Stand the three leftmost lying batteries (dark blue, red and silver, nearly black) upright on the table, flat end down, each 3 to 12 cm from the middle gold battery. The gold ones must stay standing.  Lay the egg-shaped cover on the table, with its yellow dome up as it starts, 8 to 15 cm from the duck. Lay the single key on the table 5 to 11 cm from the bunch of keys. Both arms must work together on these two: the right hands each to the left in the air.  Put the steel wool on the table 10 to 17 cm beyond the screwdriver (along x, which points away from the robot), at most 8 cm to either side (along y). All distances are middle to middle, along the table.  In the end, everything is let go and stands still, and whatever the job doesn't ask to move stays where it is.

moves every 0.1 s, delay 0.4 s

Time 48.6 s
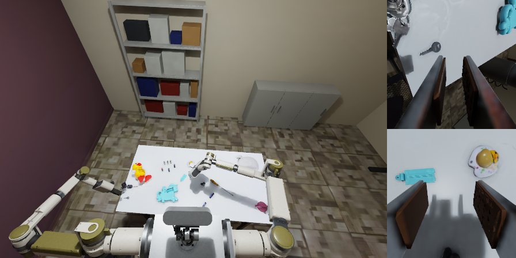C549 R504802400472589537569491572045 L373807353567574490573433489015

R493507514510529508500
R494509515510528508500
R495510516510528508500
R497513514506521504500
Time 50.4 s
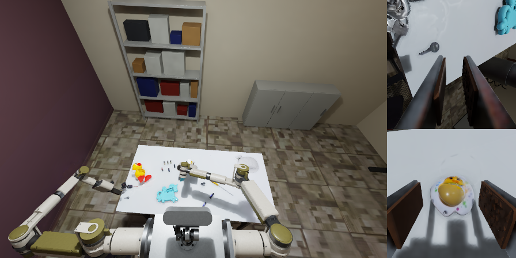C549 R501815422516571568597500477054 L373806353567574490573433489015

R501502501
hold
hold
R500500499500500500467
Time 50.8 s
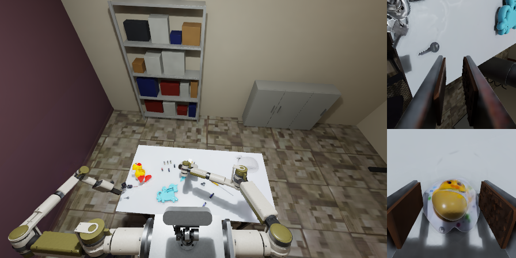C549 R503821427516572568597500477054 L373806353567574490573433489015

R500500499500500500467
R500500500500500500486
R500500500500500500488
R500500500500500500488
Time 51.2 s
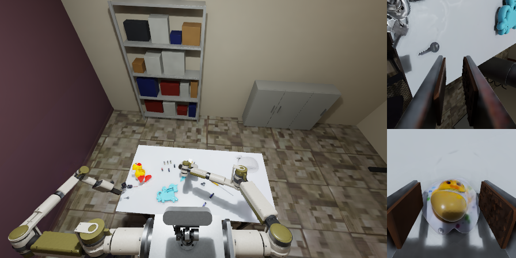C549 R503822427516572568597500477044 L373806353567574490573433489015

R500500500500500500488
R500487499
R499473499
R499467499
R499465497
R499480499
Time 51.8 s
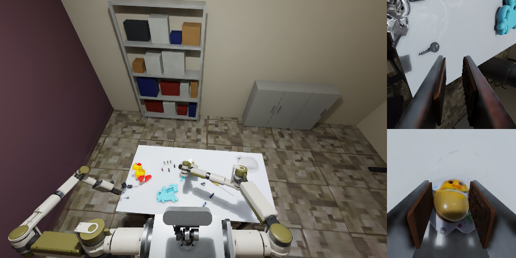C549 R502821426516572567597500477034 L373806353567574490573433489015

R500494501
hold
hold
hold
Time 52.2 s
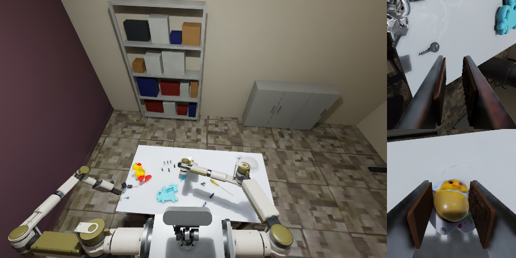C549 R501808425515572568597500478034 L373806353567574490573433489015

hold
R498498497496493498490 L513497503505505500505
R497496493493485497490 L526494506509510499505
R497494492492481497490 L542489510514517497511
R498494491492478496490 L554486514518522496510
R498493490492477496490 L557486516519523496511
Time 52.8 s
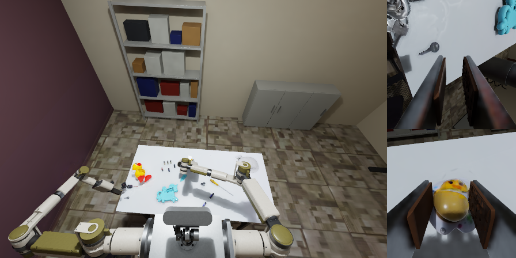C549 R501808424514573567598499480034 L373806353566574490573433487017

R498494490492477496490 L558486518519523496509
R498492489493476498490 L559487520519522496512
R497492488494476499490 L559488521519521496509
R497493488495476500490 L557489522518520496511
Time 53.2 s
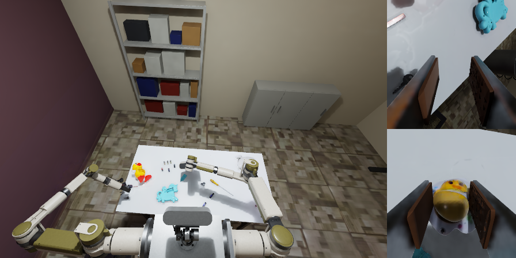C549 R499806420499580559599493512034 L392801357567573489562437454032

R497492487495476501490 L558490524518520496509
R497491486496476503490 L558492527518519497511
R496491486497476505490 L556493528516517497508
R497492486499476507490 L554495531515515497510
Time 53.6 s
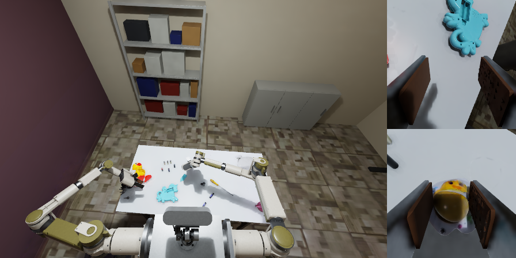C549 R497803414481586547587493549034 L416796366568573489538452421050

R496491485500477509490 L554497534515514497508
R496491484501478511490 L554497533515513497510
R495491483503479513490 L553497532515512497508
R496491482505482514490 L553501526511510497506
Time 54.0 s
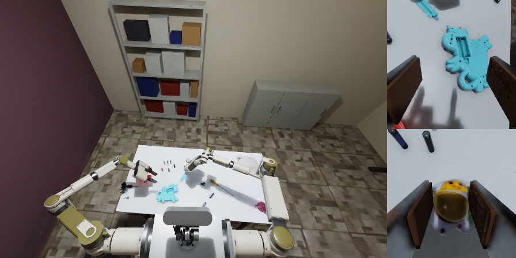C549 R494800408464587533566499575033 L437793377568572489515471406063

R496492483506484515490 L553505518507509498500
R496494485505488513490 L545507508503506499500
R498496487505492511490 L536508499500504499500
R499497492503496506490 L519505498
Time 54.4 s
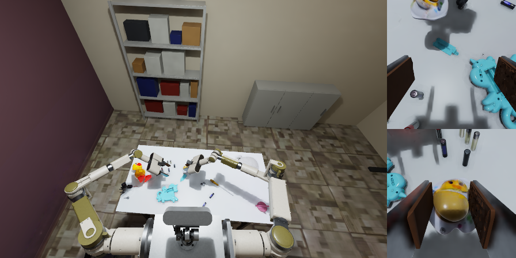C549 R491794400437576517531504595033 L462792393570571493494495400080

R501501498 L505501500
L500500500
hold
hold
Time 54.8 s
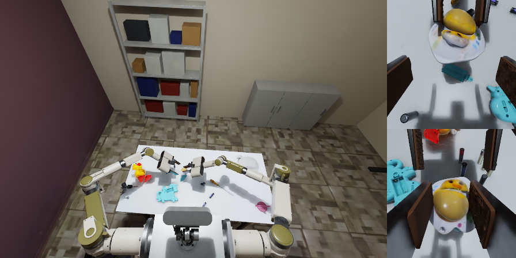C549 R489791394423562511514500599033 L479794396571570490486500401082

L511503495
L521507491
L523507492
L521507495
L512504497500500499471
L503501499500500499471
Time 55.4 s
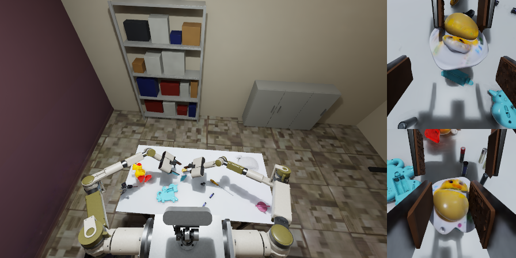C549 R489792393422562511514500599033 L482796396571570490486500401082

L500500500500500500487
L500500500500500500487
L500500500500500500487
hold
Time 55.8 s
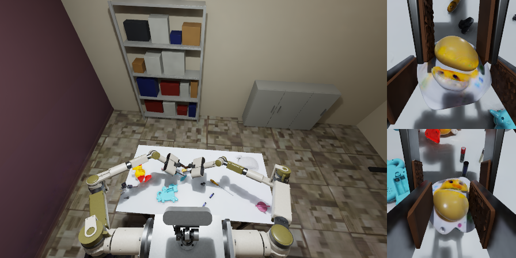C549 R489792393422562511514500599033 L489798393571569490486500401068

hold
hold
hold
R500499500500500500514
R501499500500500500508
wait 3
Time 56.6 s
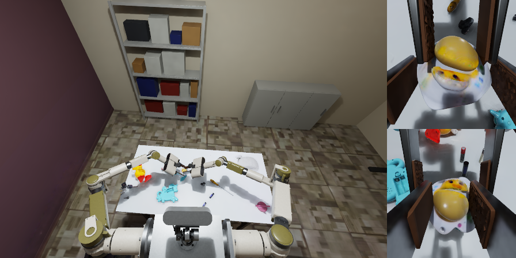C549 R489792393422562511514500599037 L489798393571569490486500401068

hold
R508494499
R516487498
R528485494 L487497503500498502490
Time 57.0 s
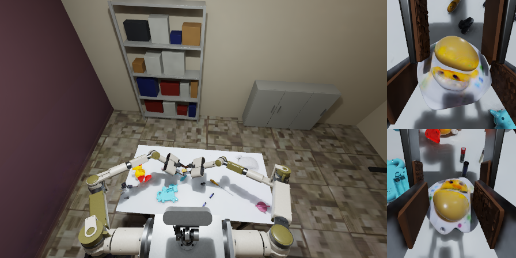C549 R489792393422562511514500599042 L489798393571569490486500401068

R537485489 L475494505499496504490
R542490485 L462495513494485514490
R542495482 L454498519490476524490
R534498484 L455498521492471525490
R527499488 L456498521494467525490
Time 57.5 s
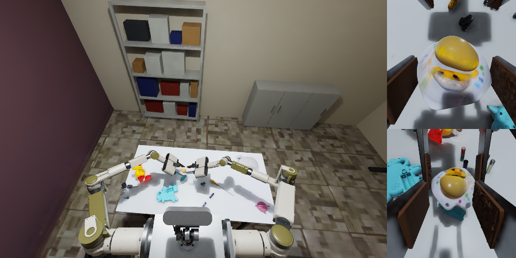C549 R495787392422562511514500599042 L488798394571570490487500401068

R515499495 L459499519497464521490
R505500499 L460501520501462519490
L461504518503461516490
L464506517505460513490
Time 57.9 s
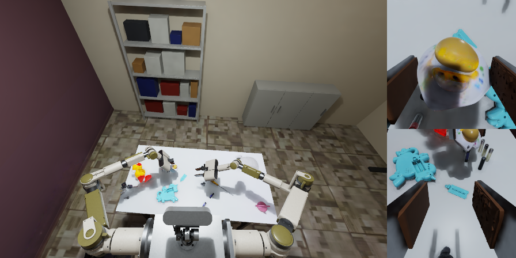C549 R512784384422562511514500599042 L466797402544590503530488405068

L465509516508460510490
L466510515510459509490
L468512513512460507490
L469513514514461505490
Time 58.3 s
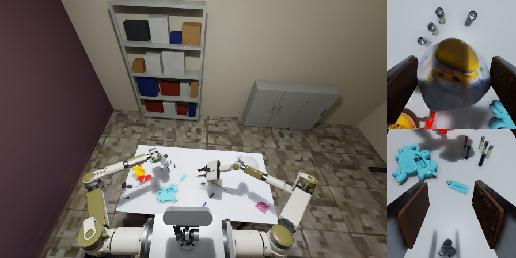C549 R515784383422562511514500599042 L450797410514597518575502434068

L470514513516461504490
L472515512517461504490
L473515511519463504490
L474514511521464504490
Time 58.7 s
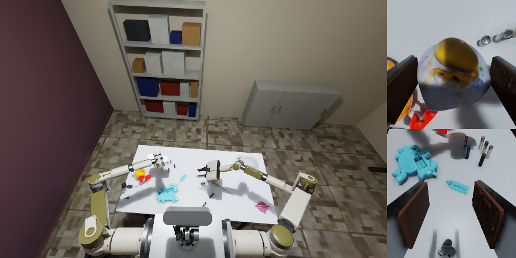C549 R515784383422562511514500599042 L432802417481592534598520502068

L475516510522464506490
L477517509523464507490
L486524506515470510490
L493531502507475512490
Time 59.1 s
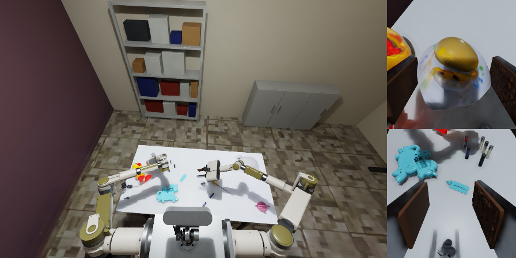C549 R515784383422562511514500599042 L418807423453580539577515562068

L501530500504486506490
L505526499501497501490
L502514499
L501503499
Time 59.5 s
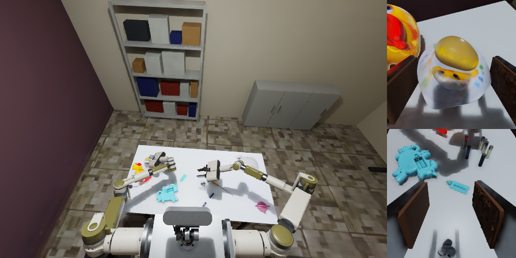C549 R515784383422562511514500599042 L408816426426561528536501593068

hold
hold
hold
L501500500500500500514
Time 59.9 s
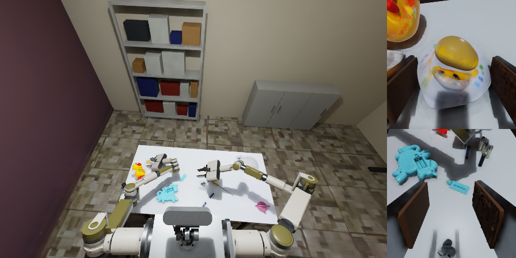C549 R515784383422562511514500599042 L409825426422558523529500596068

L501500499500500500513
hold
hold
hold
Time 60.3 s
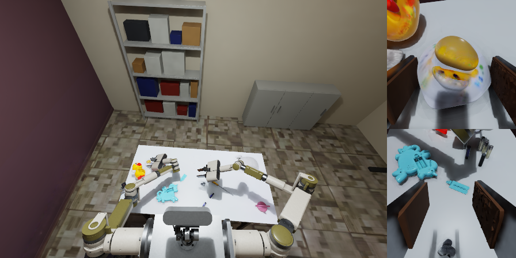C549 R515784383422562511514500599042 L409825426422558523529500596071

hold
R503506498495501495500 L507491498
R507513496491502489500 L513483497
R509517496489504482506 L516472497
R510520495487506478506 L517463496
R510520496489509476506 L513457498501506497500
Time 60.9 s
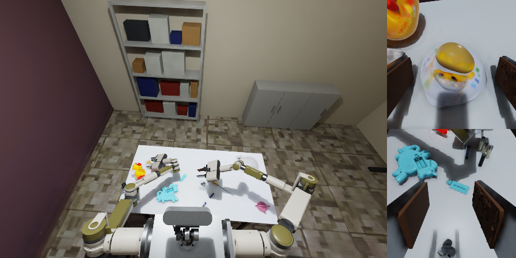C549 R516785383424564510515502599042 L410824426422558523529500596080

R510521495491512475505 L509455498502511495500
R509520495494514475506 L488459497501505498500
R508520495496515475500 L473464496500498501500
R507521495497517477505 L471475497500494503500
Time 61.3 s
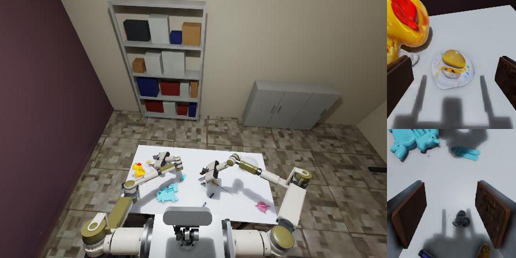C549 R521794380445584502526515596048 L417811424423559525531500595080

R506523494499518480500 L475485497499492504500
R503524495498513486500 L487494498499496502500
R499523497497508492500
R499513498498504497500
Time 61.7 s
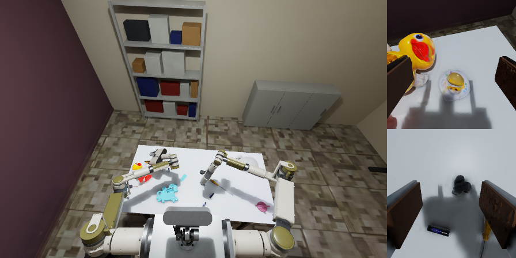C549 R527803378481598502553509585056 L412795423425560529534498594080

R499504499
hold
hold
hold
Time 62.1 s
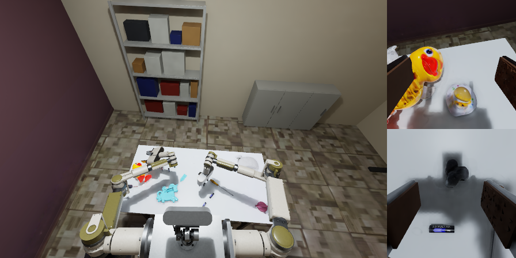C549 R528811377500600501567500574058 L407792422422558524529500596080

R499509505
R498517510
R499523508500501499500
R499525505
R499524502
R500522500
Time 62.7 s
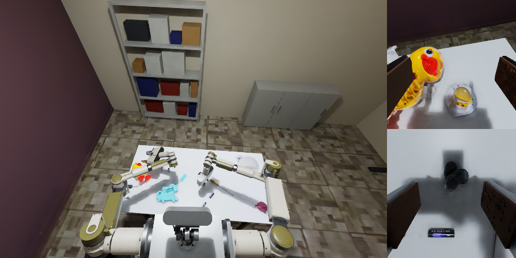C549 R528815378500600500568500573058 L407792422422558524529500596080

R500512499
R500504499
hold
hold
